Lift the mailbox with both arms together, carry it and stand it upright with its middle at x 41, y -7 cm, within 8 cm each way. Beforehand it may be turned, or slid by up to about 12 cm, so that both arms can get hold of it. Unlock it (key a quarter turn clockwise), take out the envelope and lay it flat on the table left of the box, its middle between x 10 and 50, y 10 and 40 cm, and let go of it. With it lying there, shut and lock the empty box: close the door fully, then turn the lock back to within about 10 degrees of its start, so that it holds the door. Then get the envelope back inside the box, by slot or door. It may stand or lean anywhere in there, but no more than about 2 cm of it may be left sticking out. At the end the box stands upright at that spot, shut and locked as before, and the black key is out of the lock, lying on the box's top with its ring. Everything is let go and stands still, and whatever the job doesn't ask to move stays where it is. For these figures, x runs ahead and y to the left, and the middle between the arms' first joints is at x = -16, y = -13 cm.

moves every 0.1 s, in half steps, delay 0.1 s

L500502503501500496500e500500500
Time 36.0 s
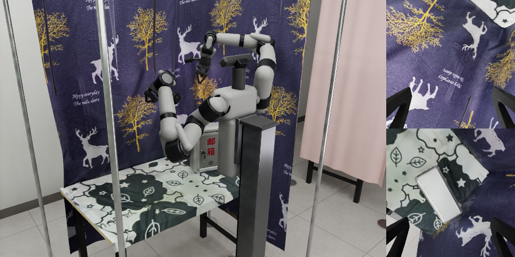C520 R515604724480595522516481597089e596554692 L456603639450563560457542420089e491632546

L505510510503504487500e497500500
L510518519508506472500e496502502
L515524529512508458500e493502502
L520528535514508446500e493504502
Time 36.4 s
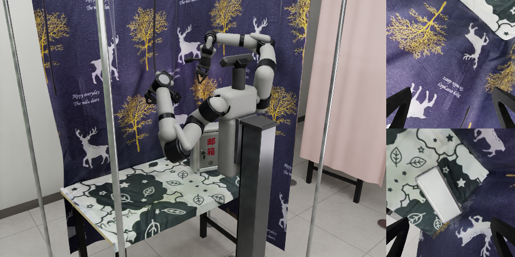C520 R515604724480595522516481597090e596554692 L457606641460567562462550422089e490632546

L522532539516508435500e492504504
L523534541518506426500e492506504
L523534541516504416500e492506504
L521534541513500407500e489508504
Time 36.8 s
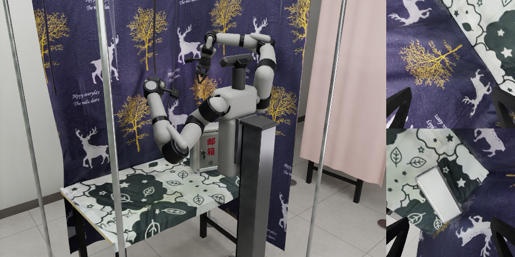C520 R515604724480595522516481597090e596554692 L462614649499570571489570430089e488633547

L515538538508496400500e490508505
L513542537505494397500e492510504
L510548535500492395500e492510504
L508558531491490393500e495512503
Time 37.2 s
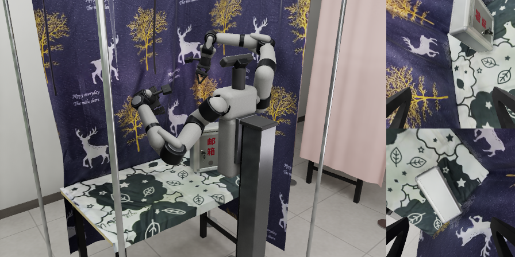C520 R515604724480595522516481597090e596554692 L466623657544550575542562434089e486635548

L509564526484488392500e495512503
L513570524478490395500e497512503
L520574520474492400500e497512503
L527574515472496406500e499512502
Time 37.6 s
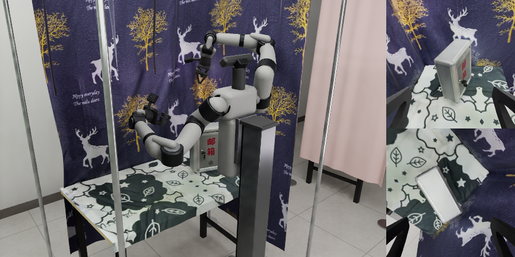C520 R515604724480595522516481597090e596554692 L469637662566515574574503433089e485638549

L532570509471498410500e500510503
L537568505469500416500e502510501
L541556501471502426500e503508500
L542550496473504436500e503508500
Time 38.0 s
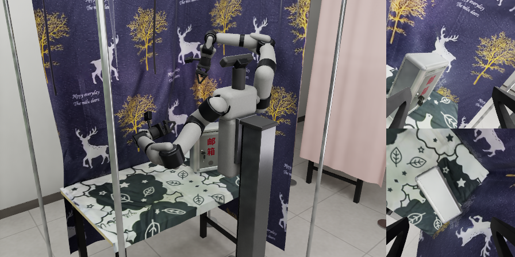C520 R515604724480595522516481597090e596554692 L477651663566487574557444439089e485640549

L538542495477506447500e503506500
L532532496482506456500e503506500
L524522497487504468500e503504500
L513510500493500484500e501502498
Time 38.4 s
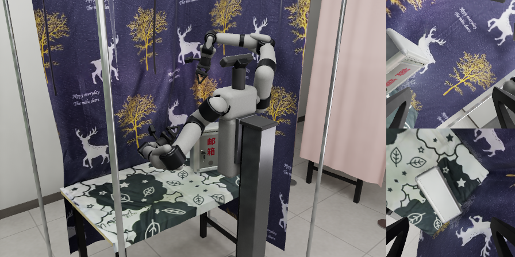C520 R515604724480595522516481597090e596554692 L486658662562473573527420447089e486641549

L504506501494500495500e501500498
L502504501
hold
hold
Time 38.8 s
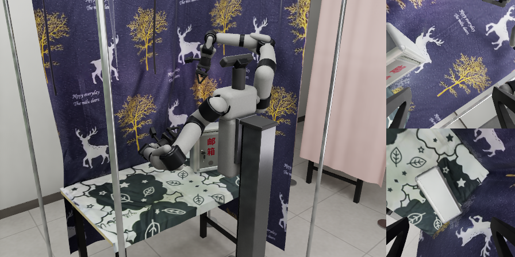C520 R515604724480595522516481597090e596554692 L487659662561472574523417449089e486642549

hold
hold
hold
hold
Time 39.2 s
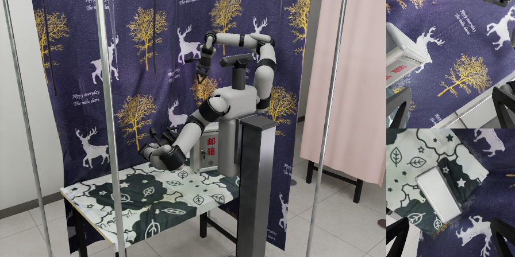C520 R515604724480595522516481597090e596554692 L487659662561472574523417450089e486642549

hold
L515524513497496495460
L529546527492492491460
L531550529491492492460
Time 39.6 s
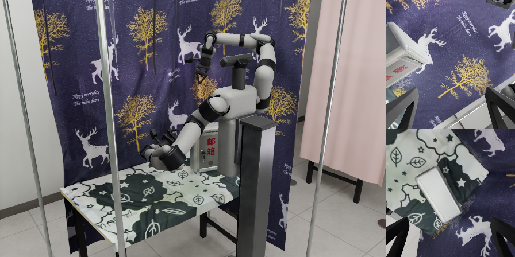C520 R515604724480595522516481597090e596554692 L488663664559472576521415452064e486642550

L528544529492492494477
L524542536492490494493e511530517
L524542533492490491500
L521542534492488491500
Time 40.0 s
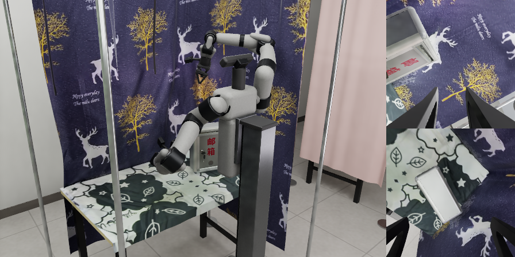C520 R515604724480595522516481597090e596554692 L496674669553474581517410460030e487646552

L523546535492488491500
L523546532492488491500
L521546534491486489500
L523546538489486488500
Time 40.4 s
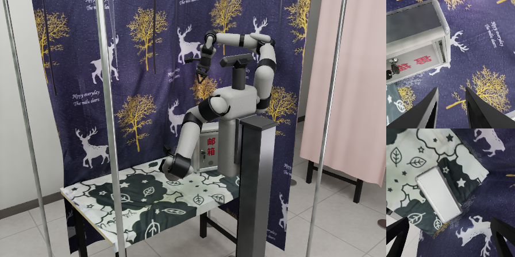C520 R515604724480595522516481597090e596554692 L502684675545477586512406469030e493654556

L524544533490488487500
L521544534489486488500
L523548535488484487500
L524540528490488487500
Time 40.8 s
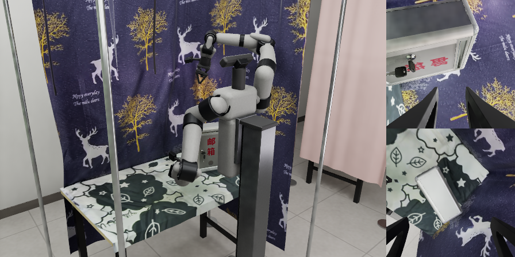C520 R515604724480595522516481597090e596554692 L508694682535482592505403478030e500661560

L519536524489488488500
L516534524489486488500
L519532521490488487500
L514526514492492491500
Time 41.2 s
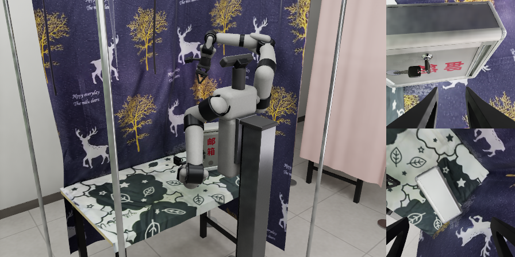C520 R515604724480595522516481597090e596554692 L512701687527486595498401486030e507666563

L508520512492492494500
L507516511494492492500
L509516508494492492500
L508516506495492493500
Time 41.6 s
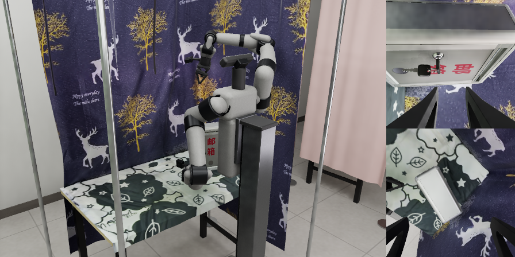C520 R515604724480595522516481597090e596554692 L515705690522490597494401491030e511668565

L506512508495494493500
L508514506495494493500
L505512507495494493500
L505512504497494495500
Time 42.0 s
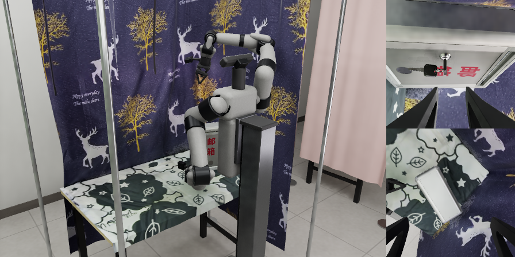C520 R515604724480595522516481597090e596554692 L516707691519492598491401494030e513669566

L502506501
hold
hold
hold
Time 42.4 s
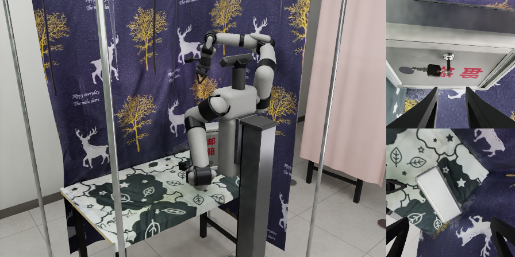C520 R515604724480595522516481597090e596554692 L516708691517493598489401495030e515670567

L508504522500500500500
L515506541500504500500
L511500533
L499492533
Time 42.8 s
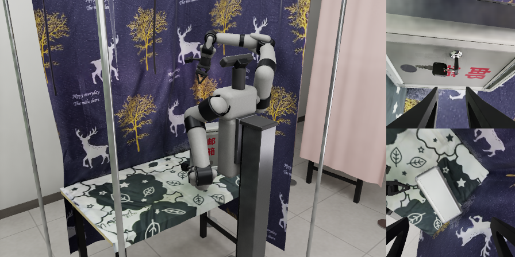C520 R515604724480595522516481597090e596554692 L519710695517494598487401496030e516671570

L505500531
L508500528500504500500
L503496524
L500498521
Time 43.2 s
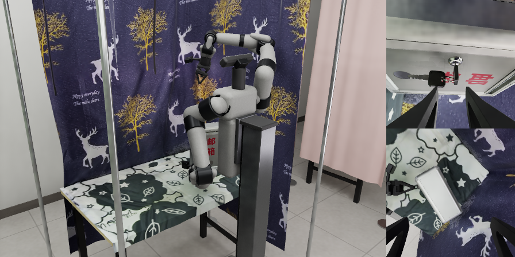C520 R515604724480595522516481597090e596554692 L520709700518494598488401496030e516673575

L505498519
L504500514
L501498514
L501496517
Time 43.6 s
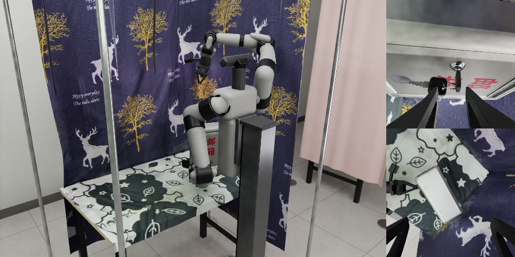C520 R515604724480595522516481597089e596554692 L521710703519494598487401496030e516674578

L503496518
L501498514
L501498508499500502470
L499498504500500503470
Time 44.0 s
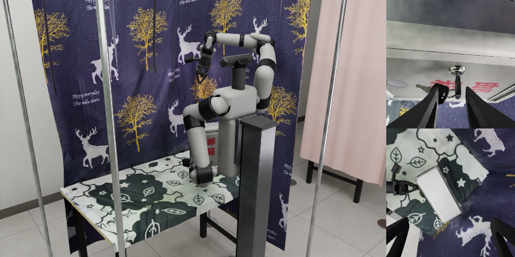C520 R515604724480595522516481597089e596554692 L521709706519494598487401496023e516674580

L499498502500502503485
L500508497
L498506499
L498506499
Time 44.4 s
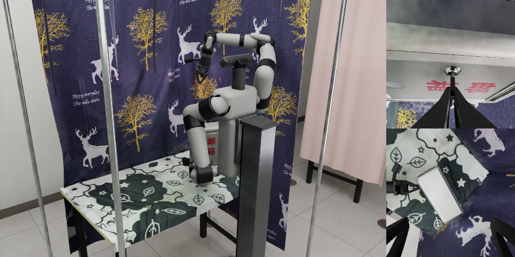C520 R515604724480595522516481597089e596554692 L521708707519493598488401495004e516674580

L498506499
L500506497
L500506497
L500506497
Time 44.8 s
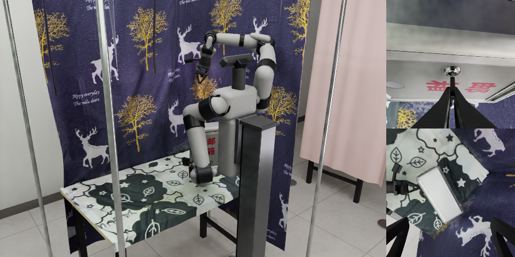C520 R515604724480595522516481597089e596554692 L521708707519493598488401495004e516674580

L501506498
L501506498
L501506498
L501506498
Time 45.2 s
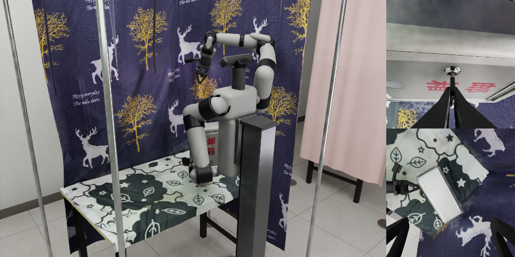C520 R515604724480595522516481597090e596554692 L521708707519493598488401495004e516674580

L501506498
L501506498
L492504494
L483502489498504499497
L470500483
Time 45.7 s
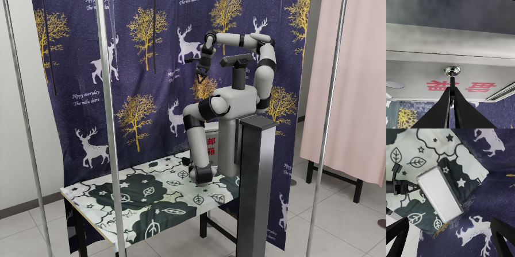C520 R515604724480595522516481597090e596554692 L521708707521493598488401495004e515674580

L459500481499504502497
L453500481500504503497
L453502478502504501497
L448502477500504500497
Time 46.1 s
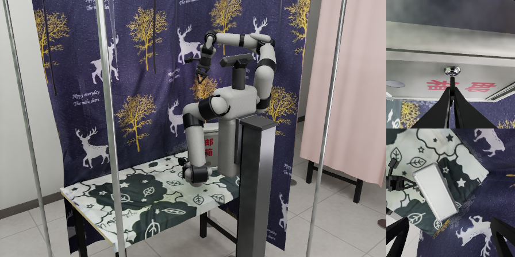C520 R515604724480595522516481597090e596554692 L516708703526493596488401496004e510673579

L450502479500506500497
L450502479500504500497
L450502479500504500497
L450500479502504501497
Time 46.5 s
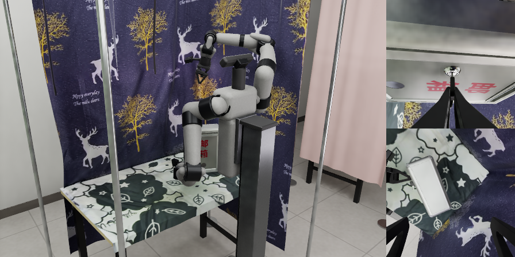C520 R515604724480595522516481597089e596554692 L508708699531493595487401497004e503671577

L453502478500506503497
L454500480499504502497
L456502481500504500497
L460500485
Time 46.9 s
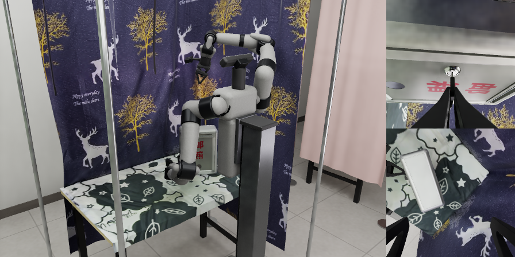C520 R515604724480595522516481597089e596554692 L500708695535493593487401498004e497668577

L465500486500502500497
L475498492500502500527
L485500496500500500527
L494496500503498500519
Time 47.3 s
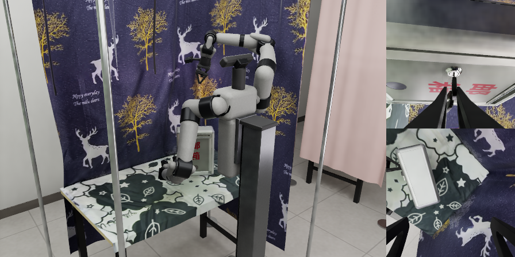C520 R515604724480595522516481597089e596554692 L495709692537495593488401499019e494666577

L500486506
L499484507
L500486506
L499488504
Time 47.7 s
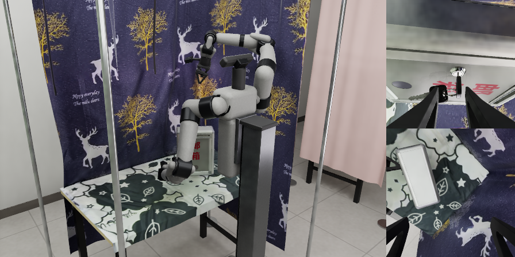C520 R515604724480595522516481597089e596554692 L495710692537496593488401500029e493666577

L492490485
L486496470
L485506462
L495506475
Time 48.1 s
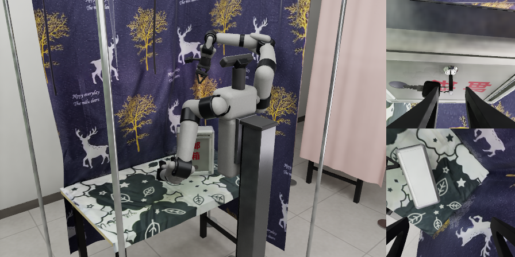C520 R515604724480595522516481597089e596554692 L492708689536494593489401498029e493665575

L500500482
L497496482
L495498481
L495502481
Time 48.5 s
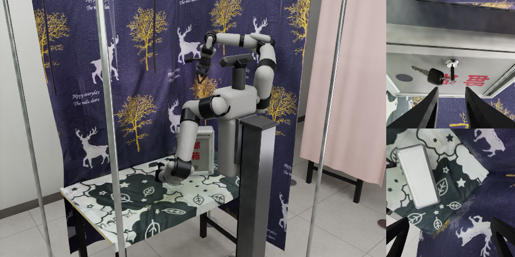C520 R515604724480595522516481597089e596554692 L491709685537494593489401498029e492664572

L499500483
L497500485
L497498485
L499498489
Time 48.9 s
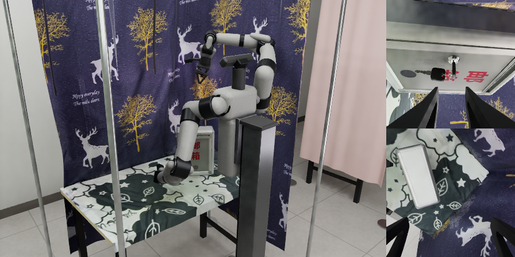C520 R515604724480595522516481597089e596554692 L490709682537494593489401498029e492663571

L500498494
hold
hold
hold
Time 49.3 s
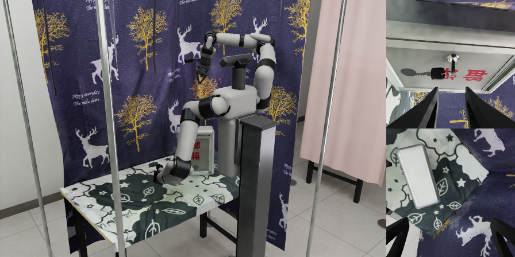C520 R515604724480595522516481597089e596554692 L490709681537494593488401498029e492662570

hold
hold
hold
hold
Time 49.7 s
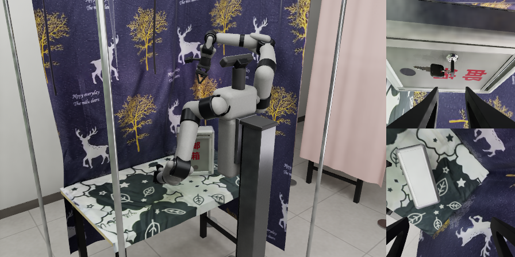C520 R515604724480595522516481597089e596554692 L490709681537494593488401498029e492662570

hold
hold
hold
hold
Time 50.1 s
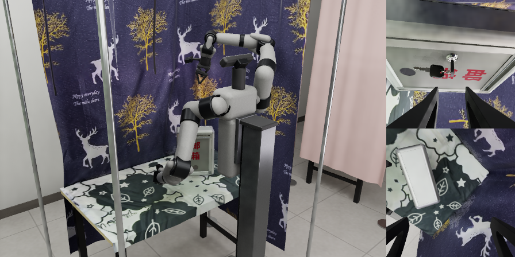C520 R515604724480595522516481597089e596554692 L490709681537494593488401498029e492662570

hold
hold
hold
hold
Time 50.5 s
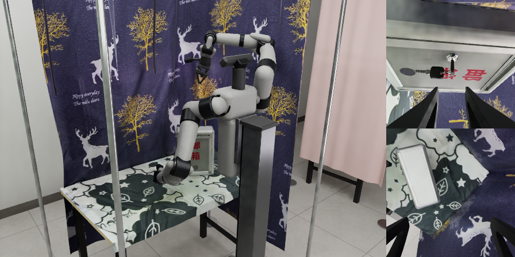C520 R515604724480595522516481597089e596554692 L490709681537494593488401498029e492662570

hold
hold
hold
hold
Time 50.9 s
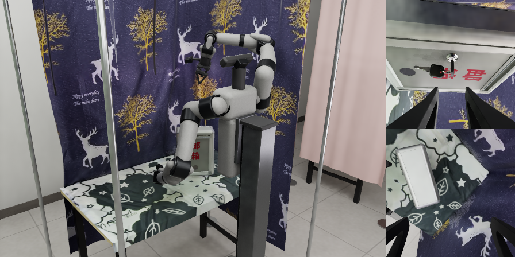C520 R515604724480595522516481597089e596554692 L490709681537494593488401498029e492662570

hold
hold
hold
hold
hold
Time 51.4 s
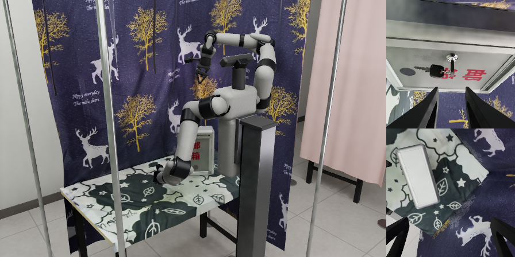C520 R515604724480595522516481597089e596554692 L490709681537494593488401498029e492662570

hold
hold
hold
hold
hold
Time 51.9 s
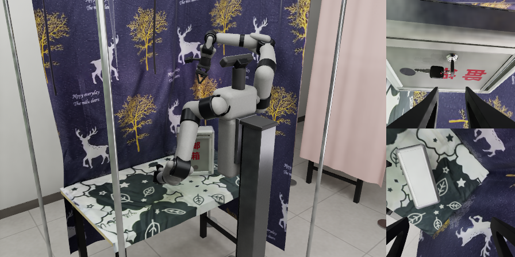C520 R515604724480595522516481597089e596554692 L490709681537494593488401498029e492662570

hold
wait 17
R495502496e497502503
R482504490497494503500e492506509
R463508479493488505500e485514521
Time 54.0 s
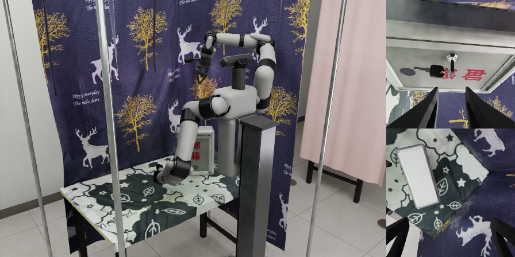C520 R514604724479595522515481597089e595555693 L490709681537494593488401498029e492662570

R445514466488482508500e476524532
R432520453484478510500e468534541
R423520446480476514500e463544547
R417516438476474519500e459554552
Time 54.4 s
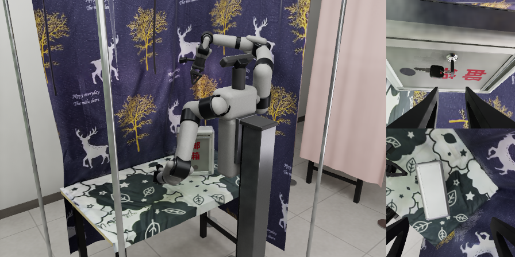C520 R503605717470595512505489599089e591560699 L490709681537494593488401498029e492662570

R416510435474472522500e459566555
R418502436471474525500e459580555
R424494441469476531500e461592553
R432486453468478535500e464602548
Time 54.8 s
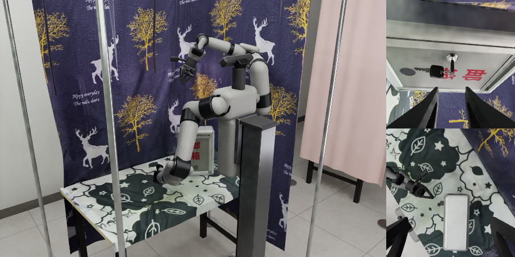C520 R486603705453587489487505599089e583573709 L490709681537494593488401498029e492662570

R443478468463484537500e468612541
R455470485462490539500e473620532
R468468507462496542500e479624522
R481470529464502543500e487628512
